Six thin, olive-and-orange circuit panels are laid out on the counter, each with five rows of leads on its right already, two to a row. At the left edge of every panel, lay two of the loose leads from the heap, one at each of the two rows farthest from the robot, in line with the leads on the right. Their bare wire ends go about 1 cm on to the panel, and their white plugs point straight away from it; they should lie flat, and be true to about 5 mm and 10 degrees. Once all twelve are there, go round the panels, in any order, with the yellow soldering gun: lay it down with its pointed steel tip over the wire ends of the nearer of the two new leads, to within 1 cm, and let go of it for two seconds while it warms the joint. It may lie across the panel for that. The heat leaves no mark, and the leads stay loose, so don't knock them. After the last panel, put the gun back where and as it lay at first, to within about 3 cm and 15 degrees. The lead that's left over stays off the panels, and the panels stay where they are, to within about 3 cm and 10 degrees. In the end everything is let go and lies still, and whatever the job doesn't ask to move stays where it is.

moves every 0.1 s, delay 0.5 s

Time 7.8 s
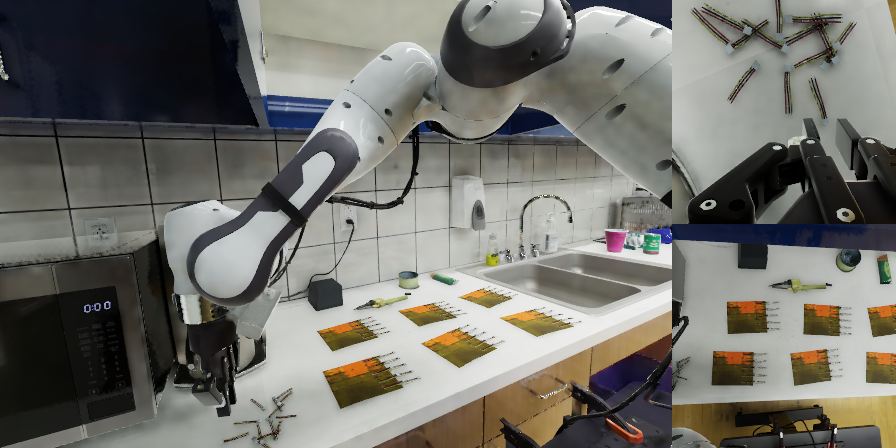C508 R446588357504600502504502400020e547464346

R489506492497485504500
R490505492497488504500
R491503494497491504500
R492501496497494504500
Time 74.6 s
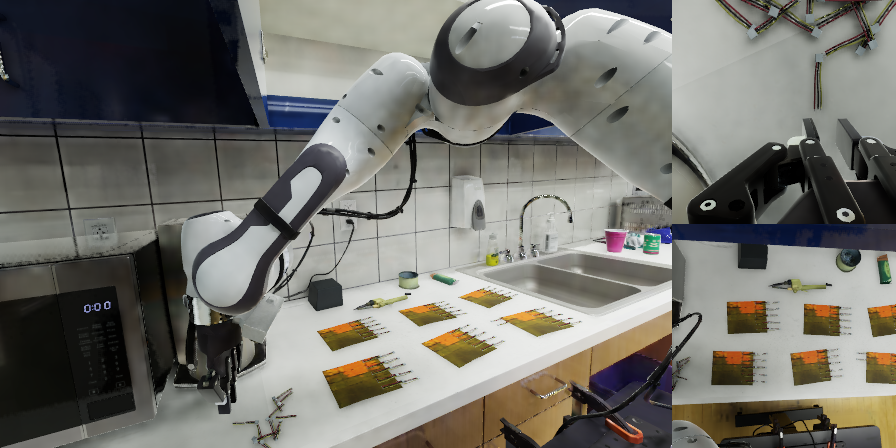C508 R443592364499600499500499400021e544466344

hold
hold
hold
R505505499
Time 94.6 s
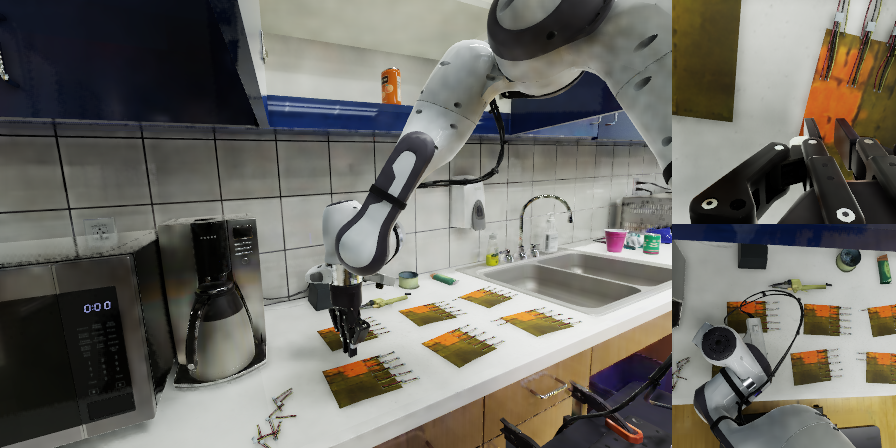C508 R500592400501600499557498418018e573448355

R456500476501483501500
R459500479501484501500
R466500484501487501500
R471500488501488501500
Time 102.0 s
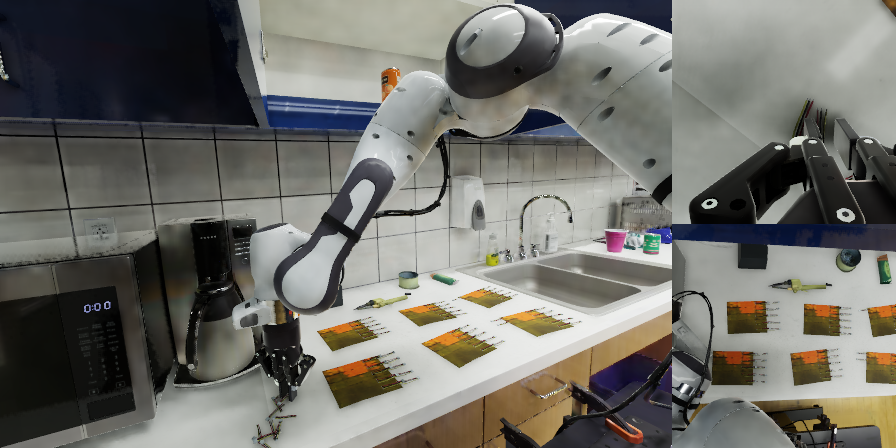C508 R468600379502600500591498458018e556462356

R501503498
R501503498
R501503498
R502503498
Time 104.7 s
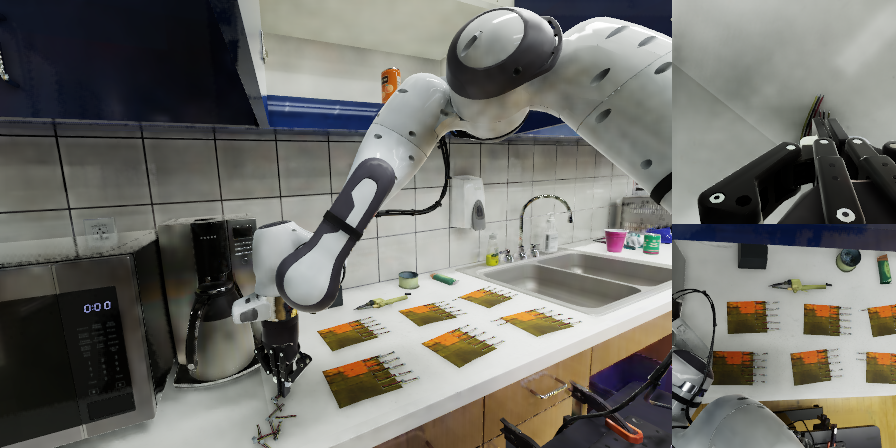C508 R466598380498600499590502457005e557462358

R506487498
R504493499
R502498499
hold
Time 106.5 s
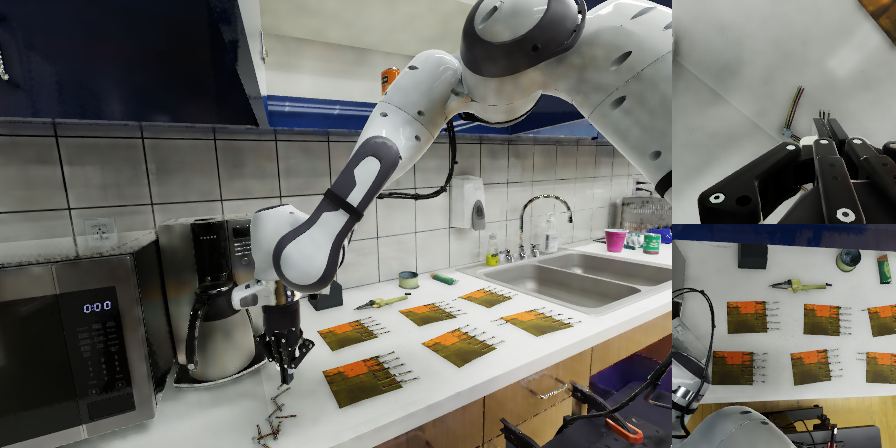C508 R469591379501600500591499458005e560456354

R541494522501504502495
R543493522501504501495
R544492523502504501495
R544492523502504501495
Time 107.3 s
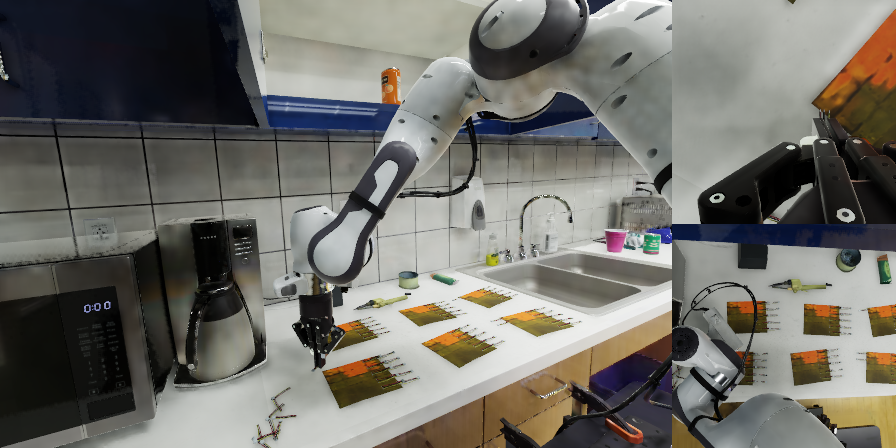C508 R486594395501600498587498450005e568454359

R542494522501504501495
R542493523501504501495
R542493523502504501495
R541494523502504501495
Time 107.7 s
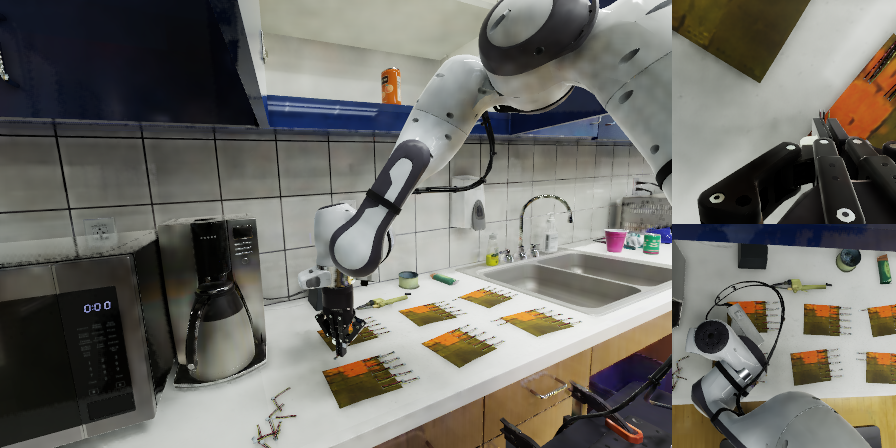C508 R498593404501600499584498446005e574452360

R541494523502504501495
R541494522502504501495
R541494523502504501495
R541494523502505501495
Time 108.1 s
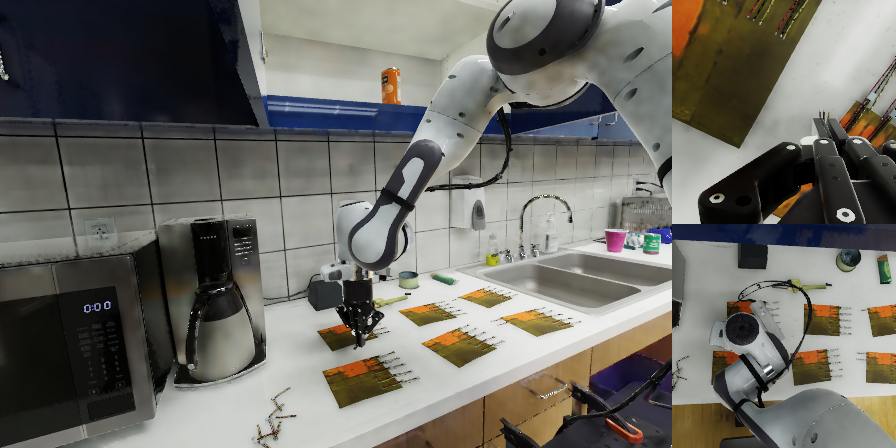C508 R510593413501600498581498442005e579450362

R540494523502505501495
R539495523502504502495
R539495523502504502495
R539495523502504501495
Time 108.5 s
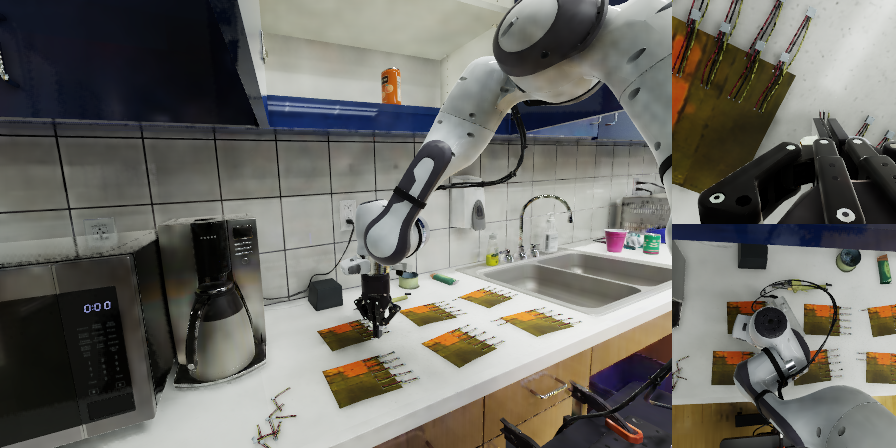C508 R522593422501600498578498438005e584449363

R539495524501504501495
R537494525501504501495
R536494527501504501495
R536495528501505500495
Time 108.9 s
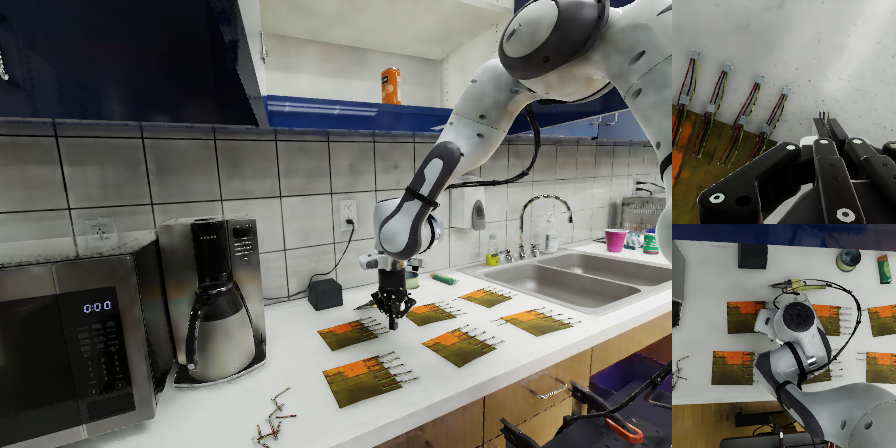C508 R535593430501600498575498434005e589449365

R537497528501505500495
R536499528500504500495
R536500528500504500495
R536501528499504500495
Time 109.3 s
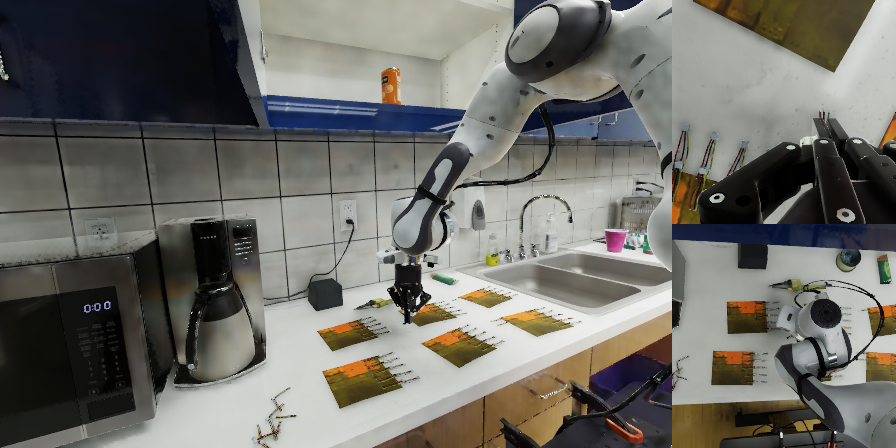C508 R547593438500600499572499430005e594449366

R536502528499504500495
R536502528498504500495
R536502529498505500495
R536502529498505500495
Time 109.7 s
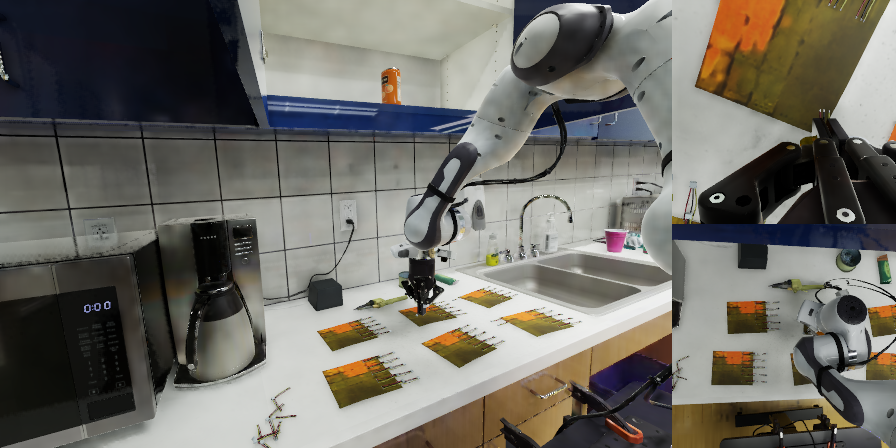C508 R559592447500600501568501426005e598450367

R536502530499505500495
R536502530499504500495
R535503530499504500495
R535503530498504500495
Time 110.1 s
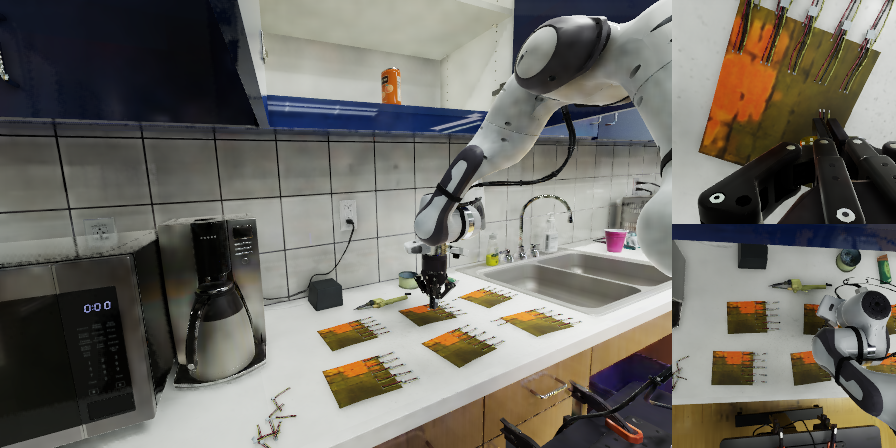C508 R571591455499600501564501423005e602452370

R536503530498504500495
R536502531498505500495
R535504531498505500495
R532506529499504500495
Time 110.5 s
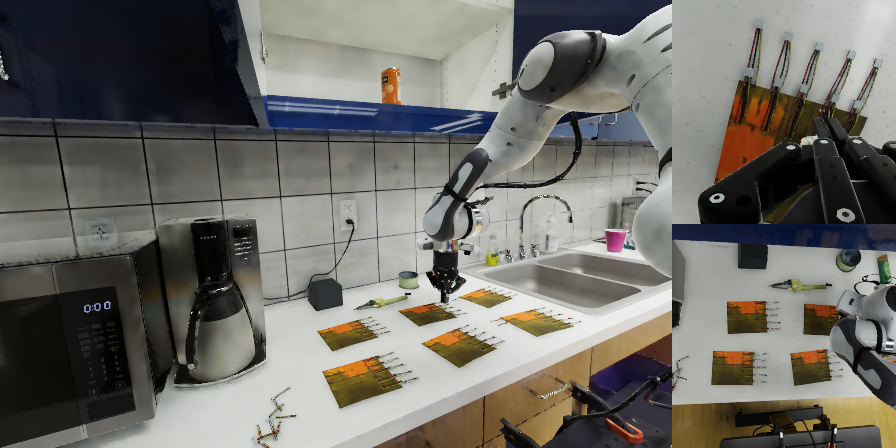C508 R583591464500600501560501420005e606455373

R527507526499503500495
R520508520
R514510516498502500495
R510511513
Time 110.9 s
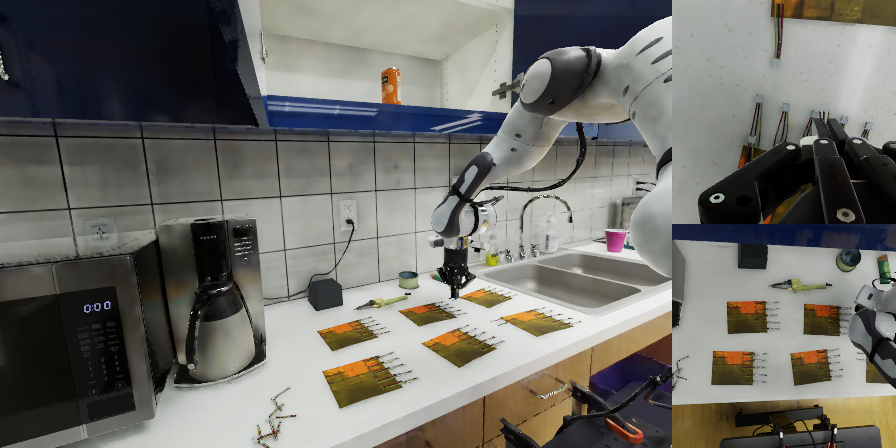C508 R595592473500600501556501417005e610459376

R508511511498502501495
R506510509
R506508507
R504508505
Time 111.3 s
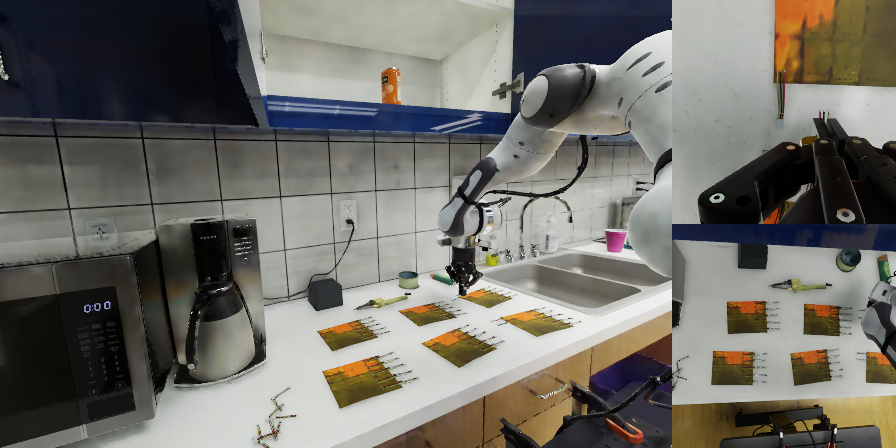C508 R604593479500600501553501415005e613464379

R502509504
R500509503
R500509502
R500506502
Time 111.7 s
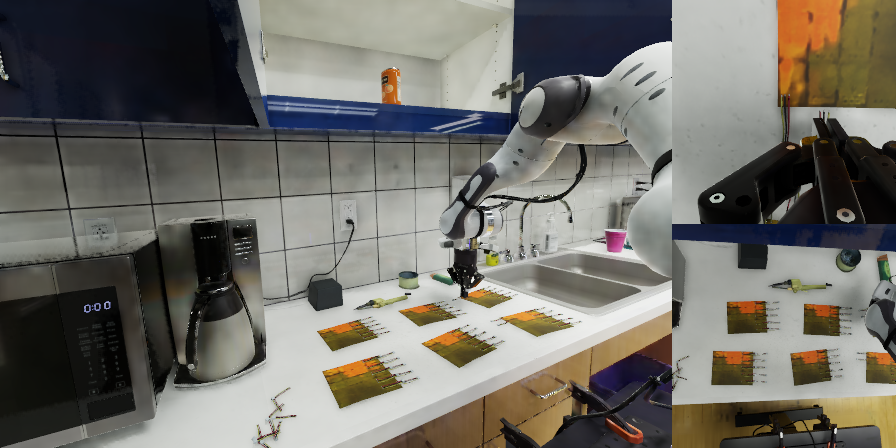C508 R606596482499600501552501414005e614467382

R500503502
R500501503
R500500502
hold
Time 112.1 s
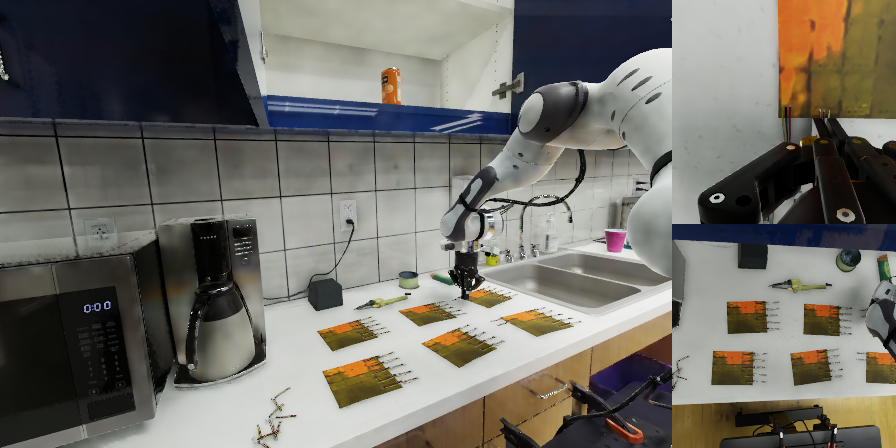C508 R607598483499600500551501414005e615469383

hold
hold
hold
hold
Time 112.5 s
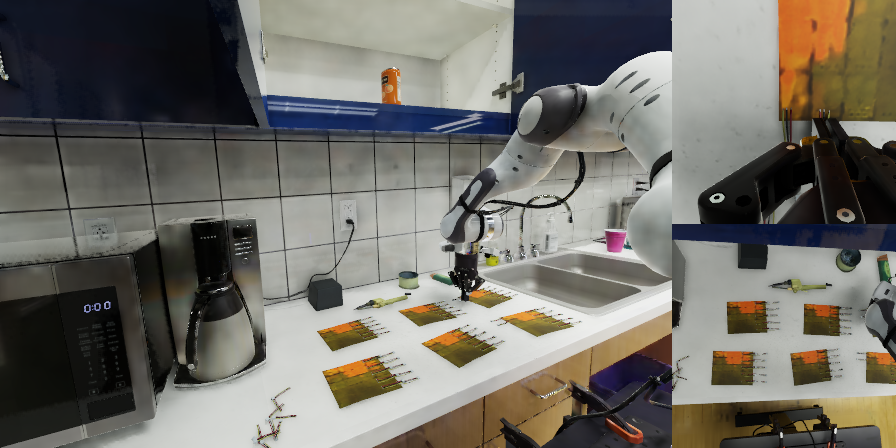C508 R607599483499600500551500414005e615470383

hold
hold
hold
hold
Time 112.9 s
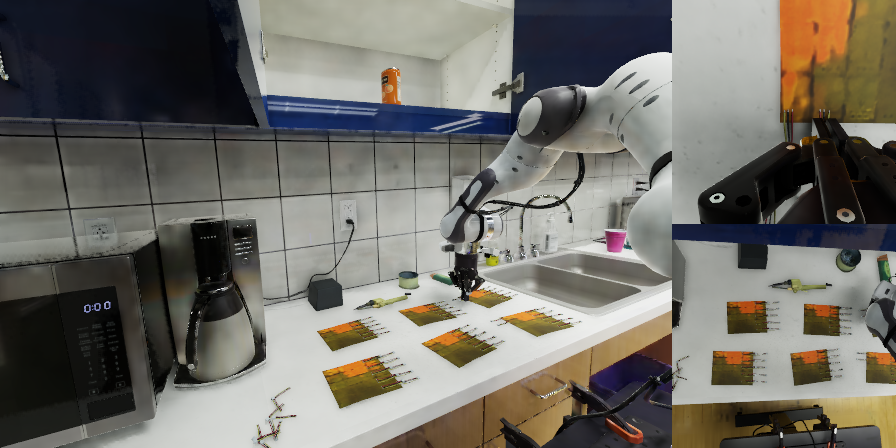C508 R607600483499600499551500414005e615471384

hold
R499500500500501499495
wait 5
R499500499500502500515
R499500499500501500515
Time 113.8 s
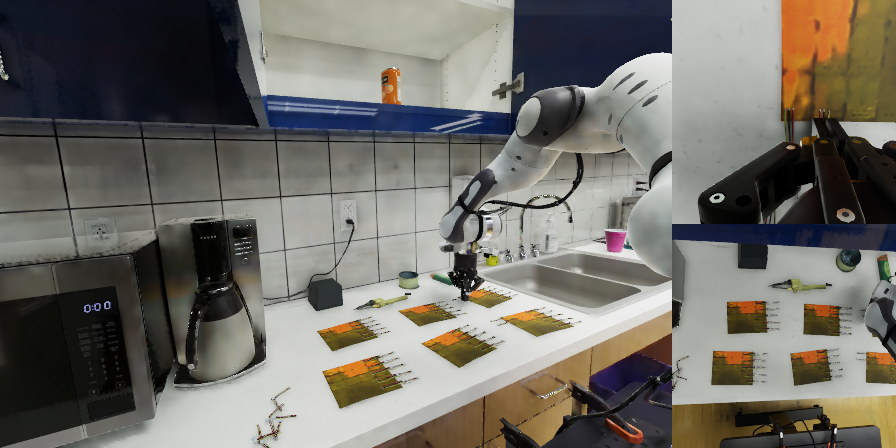C508 R607600483500600499552500414005e614471384

R500500499500501500515
R500500499500500500506
hold
hold
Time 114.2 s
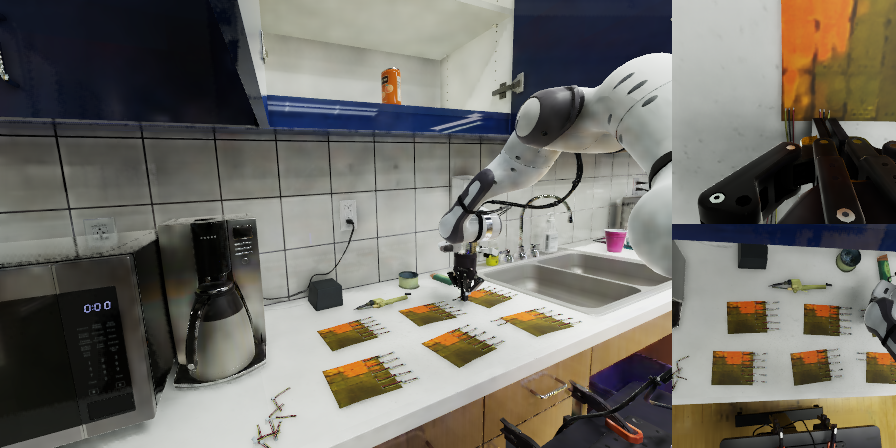C508 R607600483500600499551500414006e614471384

hold
hold
hold
hold
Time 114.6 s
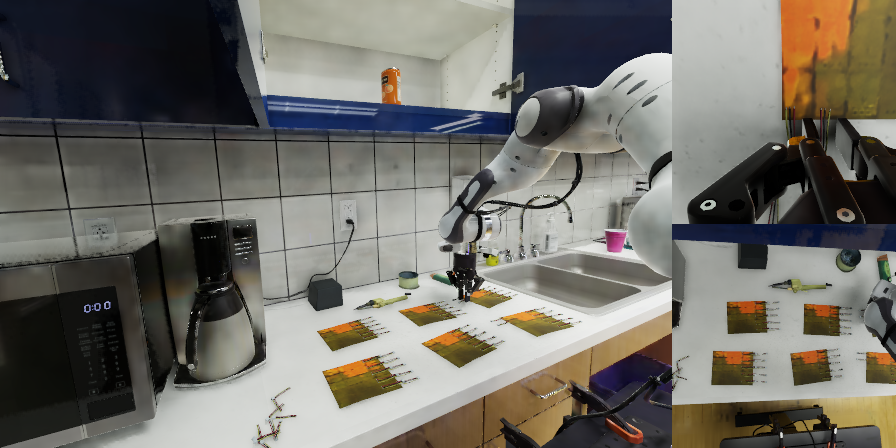C508 R607600483500600499550500413021e614470384

hold
R498491498
R496481496
R484477488
R472475479500498500500
R465477473
R460482467500498500500
R460487466501498500500
R461490466
R461492467502498500500
R461493467503498500500
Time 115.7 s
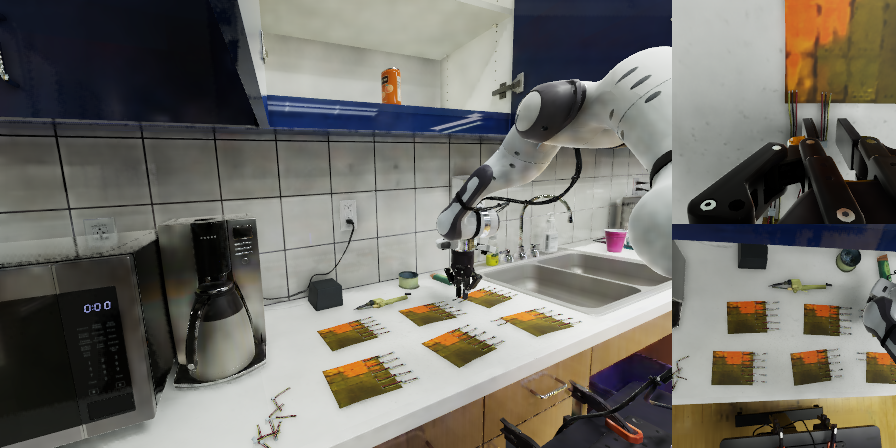C508 R603596482500600499551500414021e612468382

R461493468503497500500
R461493469503497500500
R461492469503497500500
R462492470504498500500
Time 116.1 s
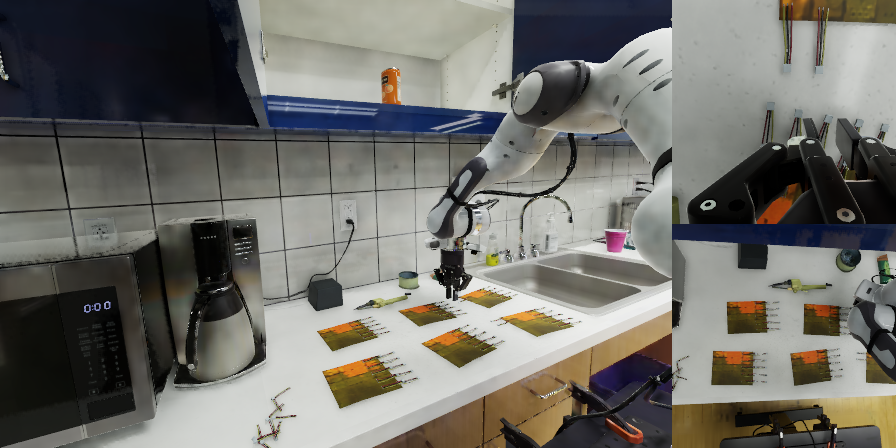C508 R591594473500600497553498415021e608462378

R462492470504498500500
R462492470504498500500
R462492471503497500500
R462492471503497500500
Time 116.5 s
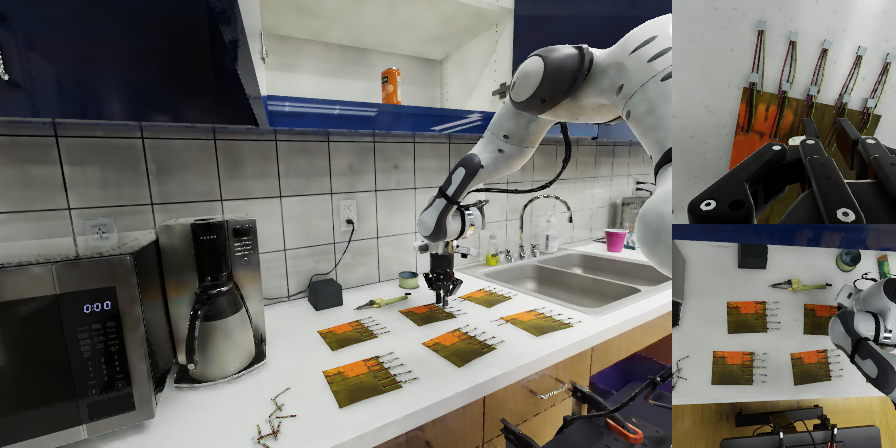C508 R578594464500600496555497417021e604457375

R462492472504497500500
R462493472504498500500
R461493472504498501500
R461493472503498501500
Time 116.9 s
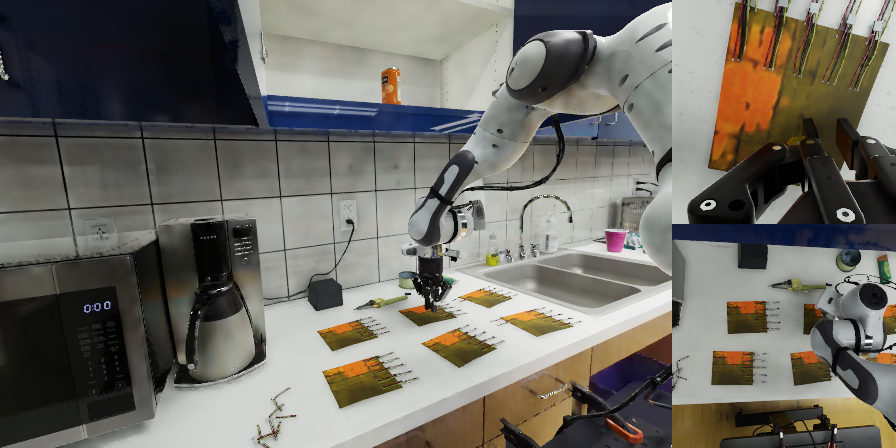C508 R566594455500600497557497418021e599454372

R462492472503497501500
R462492473504497501500
R461493473504497501500
R461493473504498501500
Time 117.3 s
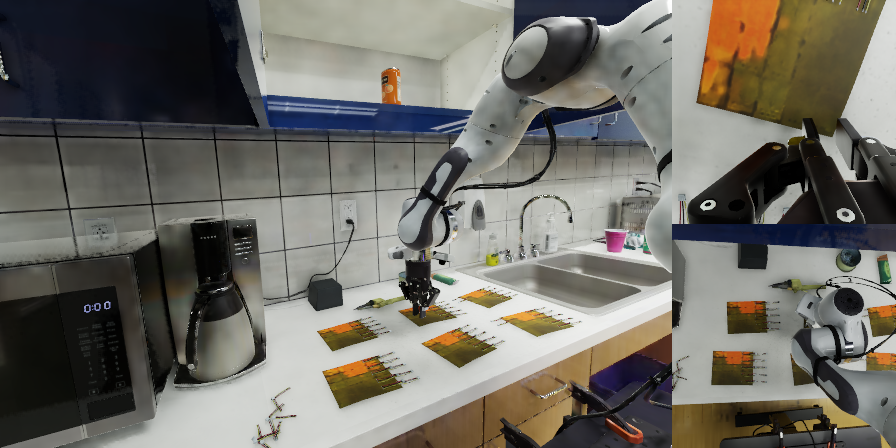C508 R556594447500600497559497419021e595452370

R461493473504498501500
R461493473503498501500
R461493474503497501500
R461493474503497501500
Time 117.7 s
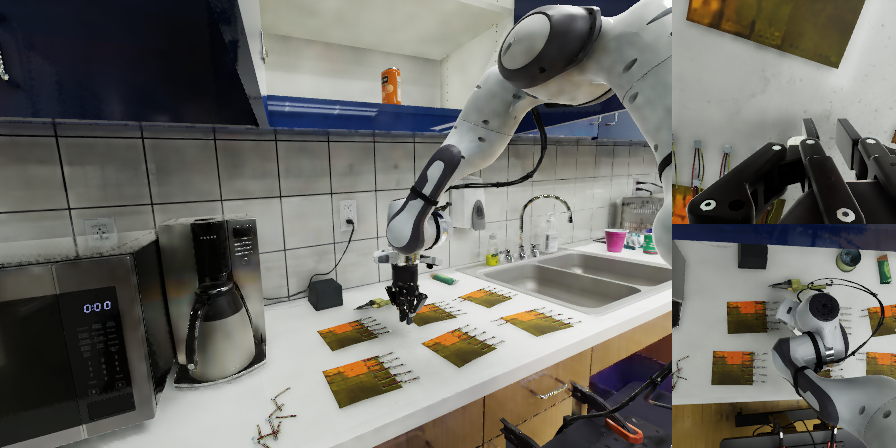C508 R542594437500600496561497421021e590451367

R461493474503498501500
R462494474503498501500
R461494473503498501500
R461494474503497501500
